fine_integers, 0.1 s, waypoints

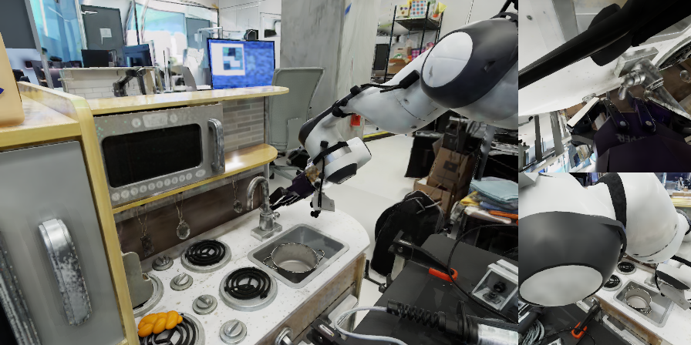R 796 -218 53, 64 42 -64, -15 89 43, 44. Camera 206 381 489, 68 -64 -35, -68 -73 0
79614,-21783,5292,172,23436,6128,4387

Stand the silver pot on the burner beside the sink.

74043,-24952,11647,240,23427,6323,3645
